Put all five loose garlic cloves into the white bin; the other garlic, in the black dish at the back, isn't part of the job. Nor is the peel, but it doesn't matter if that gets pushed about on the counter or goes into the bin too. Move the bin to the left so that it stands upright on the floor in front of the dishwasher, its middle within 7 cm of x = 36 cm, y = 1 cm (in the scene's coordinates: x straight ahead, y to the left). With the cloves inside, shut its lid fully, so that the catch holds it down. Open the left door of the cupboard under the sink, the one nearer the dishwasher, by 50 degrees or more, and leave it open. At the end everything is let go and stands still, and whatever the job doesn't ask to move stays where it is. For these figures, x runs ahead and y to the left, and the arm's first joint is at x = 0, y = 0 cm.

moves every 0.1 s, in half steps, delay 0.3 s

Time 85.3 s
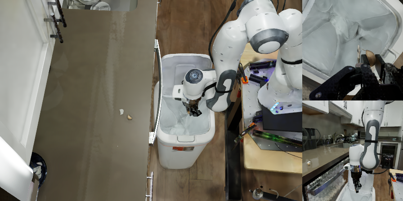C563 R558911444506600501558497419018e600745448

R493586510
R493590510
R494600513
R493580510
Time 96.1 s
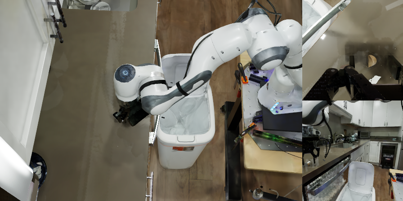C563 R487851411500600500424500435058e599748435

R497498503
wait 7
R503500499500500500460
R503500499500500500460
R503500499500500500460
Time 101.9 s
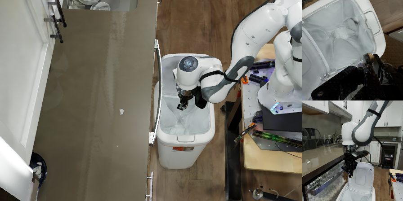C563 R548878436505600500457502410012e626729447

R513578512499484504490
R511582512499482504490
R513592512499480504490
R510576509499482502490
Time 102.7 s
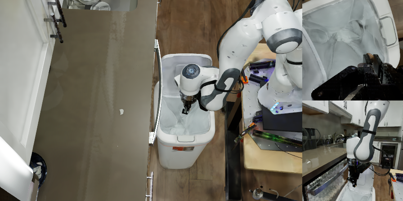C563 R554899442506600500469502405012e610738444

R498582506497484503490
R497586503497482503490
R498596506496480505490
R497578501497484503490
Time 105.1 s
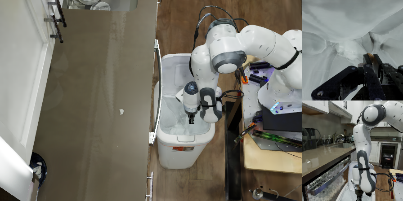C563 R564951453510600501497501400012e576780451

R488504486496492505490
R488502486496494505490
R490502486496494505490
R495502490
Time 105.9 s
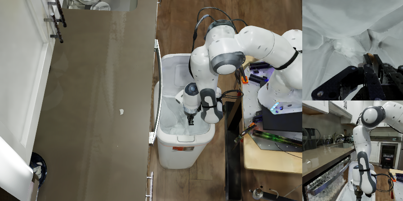C563 R562952452507600500501500400012e576782451

hold
hold
hold
R502498501500500500533
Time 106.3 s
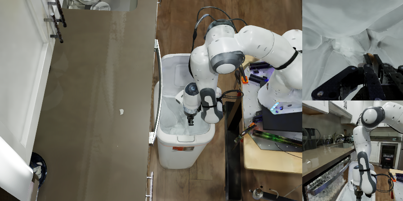C563 R562952451507600500500500400012e576782452

R502498501500500500533
R502498501500500500532
R502498501500500500523
R502498501500502500514
R502498501500502500505
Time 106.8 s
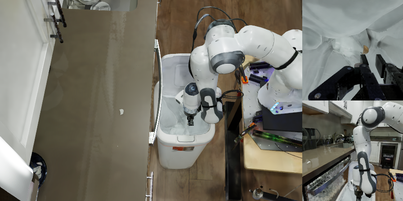C563 R562952451506600500501500400026e576782452

hold
hold
hold
hold
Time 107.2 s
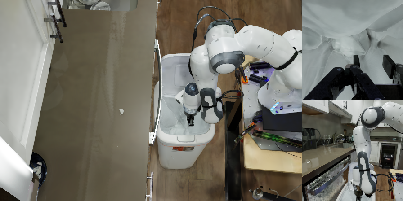C563 R562952451506600500500500400044e576782452

hold
hold
hold
R499452516
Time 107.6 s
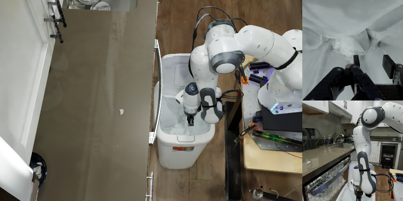C563 R562952451506600499500499400044e576782453

R495406530
R492364546499500502500
R492332554
R503364543501496498494
R510360543501496496494
R511358545501494496500
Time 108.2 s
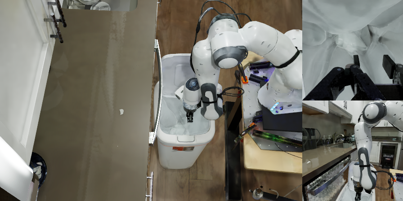C563 R559943455504600499499500400044e579774455

R511348554501494496492
R506334563501494496492
R506326569501496496486
R511368552501496496492
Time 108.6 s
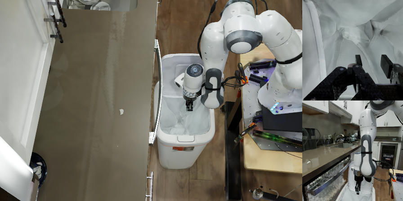C563 R557925461502600499498499400037e589757459

R512368550501496498494
R514368548501496498492
R510354555501494498492
R505342564501496498485
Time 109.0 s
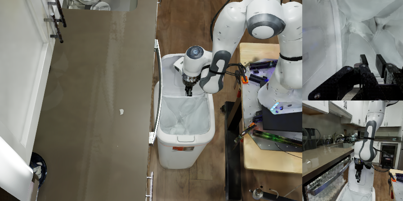C563 R555905470500600500498500400022e606741461

R504334568501496498491
R503346585501496498488
R500360601501496498495
R498400606
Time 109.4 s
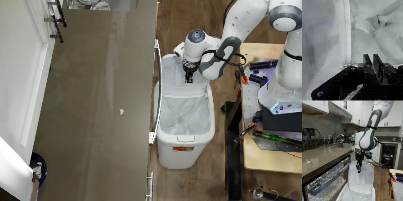C563 R554889477500600500499500400012e620732461

R497436606
R496464601500496494500
R496482574498496493500
R491502575498496493500
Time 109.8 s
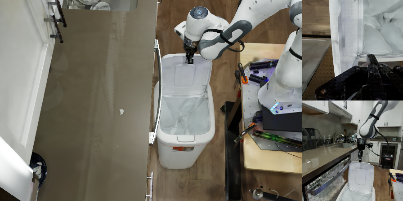C563 R553868493497600501499501400000e637726460

R488518578498496493500
R485530588498496493500
R487528569498496493500
R483550547497496495500
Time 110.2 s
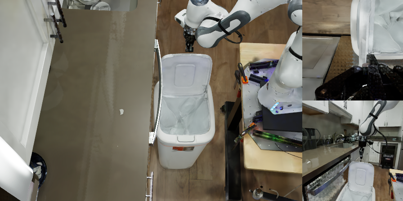C563 R553865505497600501499501400000e637726462

R482570526497498495500
R479590514
R480578511
R480554496
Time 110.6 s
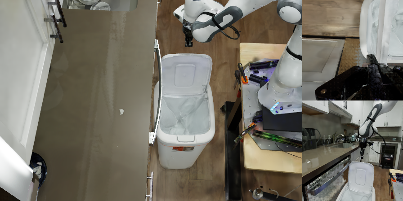C563 R554870514499600501500501400000e630729466

R480528483
R480510471
R480500462
R486500458
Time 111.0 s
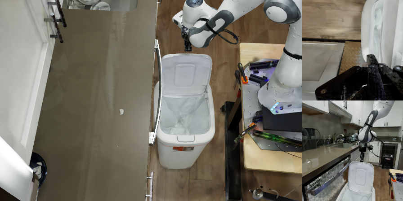C563 R554880515501600501500501400000e622732469

R491502453
R498502447
R501502437
R504500420
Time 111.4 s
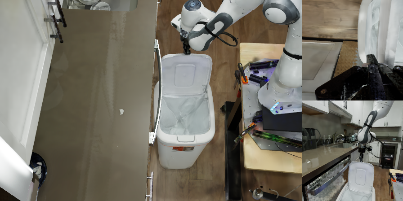C563 R552881511501600501502501400000e621732469

R506500406
R508500394
R513508383
R517512392
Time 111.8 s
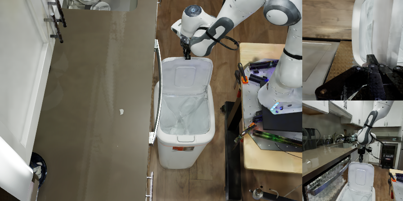C563 R552883505501600501501501400000e621732467

R520522395
R521528400
R521530400
R516524421
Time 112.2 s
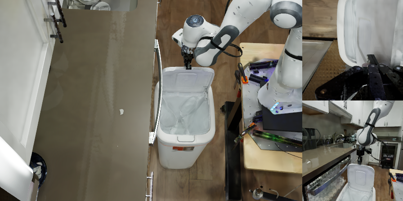C563 R553883490500600500501500400000e623731463

R513532424
R510540426
R510550419
R507546431
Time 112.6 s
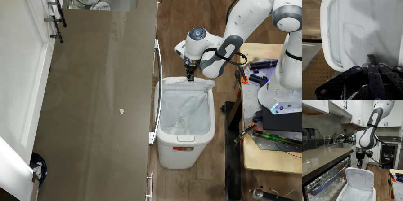C563 R555887477500600500501500400000e622731460

R504554432
R502562434
R501570429
R499562441
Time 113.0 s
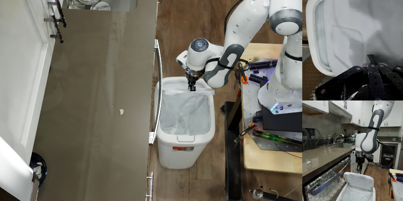C563 R557892467500600500500500400000e618732458

R498570445
R491576449
R487588448
R485576455
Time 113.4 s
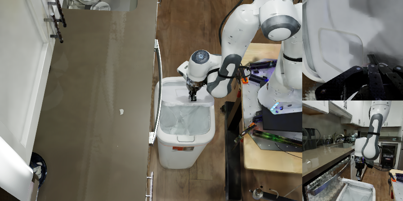C563 R558900458500600500501500400000e610737455

R485586460
R483592466
R483598467
R483588474
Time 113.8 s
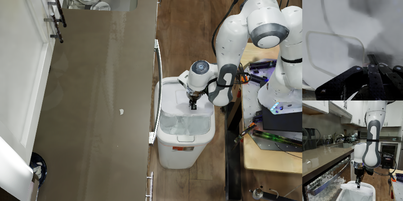C563 R559908452500600500501500400000e603742453

R484584478
R484576485
R483566486
R485558489
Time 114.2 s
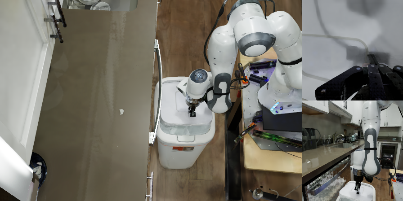C563 R559919448500600500501500400000e593751450

R485550489
R484544491
R486538491
R486534491
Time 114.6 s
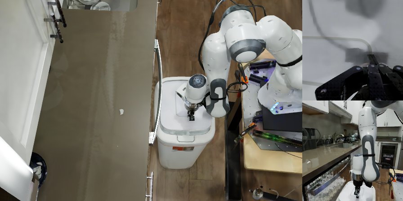C563 R559928447501600500501500400000e587760449

R488532492
R488532492
R488528492
R487522494
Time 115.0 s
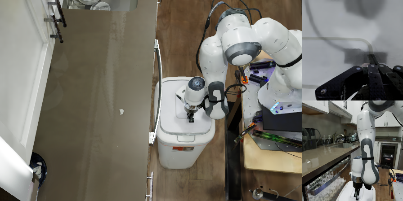C563 R558932446501600499501499400000e584764449

R487518494
R487514494
R487512494
R489510495
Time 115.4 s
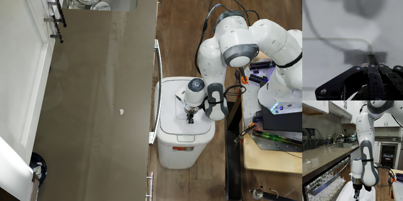C563 R558934446501600499501499400000e583766449

R490510497
R494506498
R497506501
R497506501
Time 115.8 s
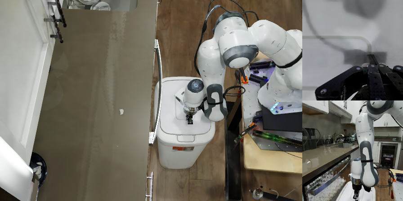C563 R557935445500600499501499400000e582767448

R497506501
R497506501
R497506501
R497506501
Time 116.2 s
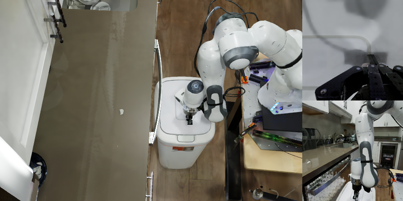C563 R557935445500600500500500400000e582767447

R497506501
R497506501
R497506501
R497506501
R499462523
R501418544
R503384578500500500514
R514358605
R525378587
R534398586497498495494
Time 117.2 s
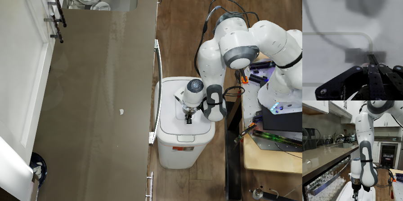C563 R555933447499600501499501400001e584765448

R540420581497498495492
R541434584497500495494
R539446569498498493500
R536454572497500495500
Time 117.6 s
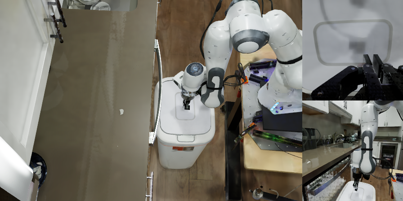C563 R553920460497600501496501400009e591753456

R535458578497500495500
R533460588497502495500
R532464573
R529464574497500495500
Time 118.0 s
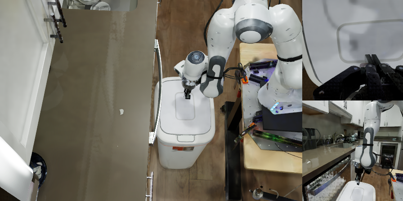C563 R554915470497600501493501400006e595749463

R525464575497500495500
R522464584497500497500
R520468569
R521468575497500497505
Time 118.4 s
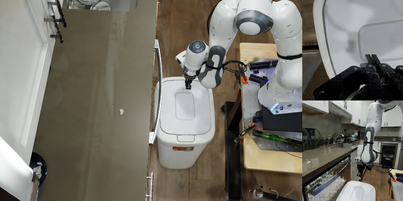C563 R556913484497600501488501401006e599747470

R520468577497500497505
R519466586497500497505
R519468569
R519468573497500495500
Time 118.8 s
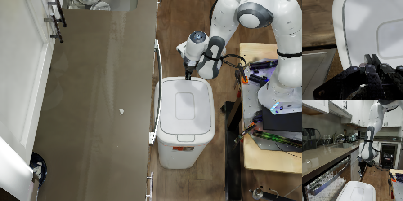C563 R557911496497600502484501401009e602747476

R521468575497500495500
R519466586497500497500
R520470571
R521470575497500497500
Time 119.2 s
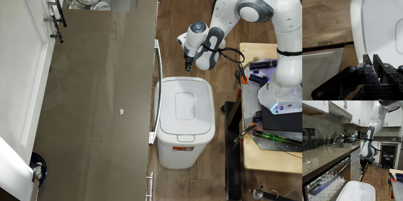C563 R557909508496600502480501402012e605747482

R520472577497500497500
R518472585497502497500
R519476569
R515478572495500496506
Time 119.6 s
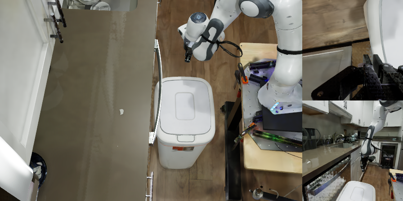C563 R557907520496600502477501403012e608747486

R514482576495502496506
R511482587495502496500
R511486573
R508488576495502496500
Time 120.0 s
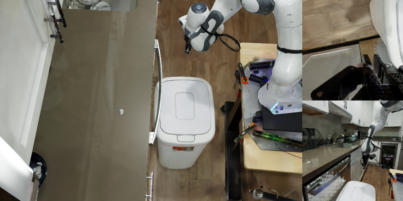C563 R558905532496600503474501404016e611747490

R507490580495502496500
R504490589494504498500
R506490575
R505492579497504501500
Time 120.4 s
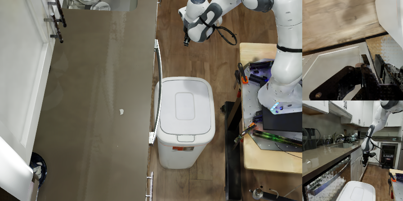C563 R557903544496600503470502405018e612748494

R502492582499504504500
R499492584499506504500
R497492591501506509504
R495492597504508514500
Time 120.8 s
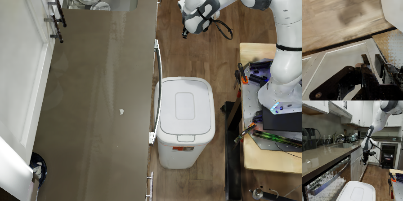C563 R556902555495600504467502406018e613751499

R496492589505508516500
R490494593508508521500
R485494596511508524500
R483494589512506523500
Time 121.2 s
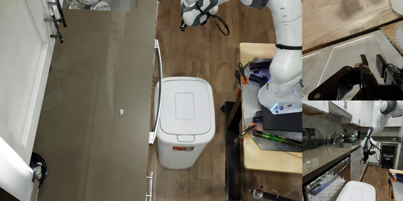C563 R554902568490599507461502408022e613755503

R479496594512508523500
R476496597514508523500
R476494591512508523500
R475496595514508523505
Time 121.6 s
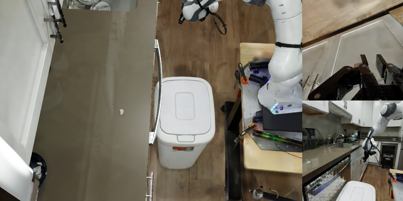C563 R551902580481597513455503411022e616760509

R473496601514508523505
R475494595514508523500
R471494600516508524500
R470494604516508524500
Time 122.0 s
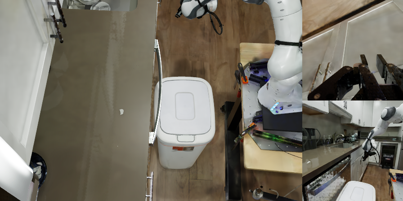C563 R547902591473594519450503413023e617765514

R472494598516508524500
R470494602516508524500
R469492608518508524500
R472490604516508522500
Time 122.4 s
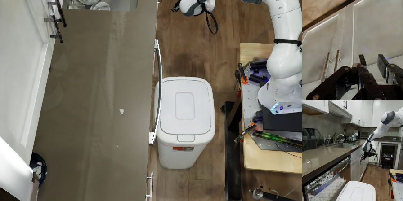C563 R543903603464589527444503417028e619773520

R474490599516508522500
R477488589515506519500
R481486580514504517500
R486484571512504514500
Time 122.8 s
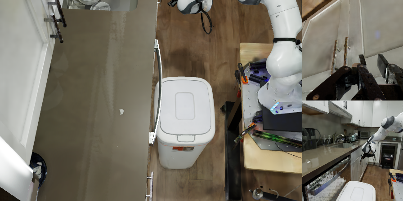C563 R538904616456583535439501421028e621785525

R491482564513502512500
R495480551510500507500
R497478545511498505505
R497478543511498505505
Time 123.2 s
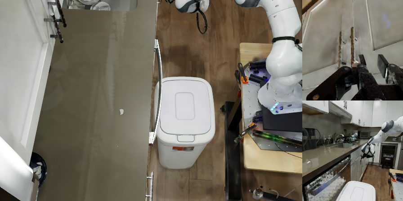C563 R534905623452578540435499424028e621793527

R495476542511498505500
R495476542511498505500
R497478543511498505500
R501476538509498505500
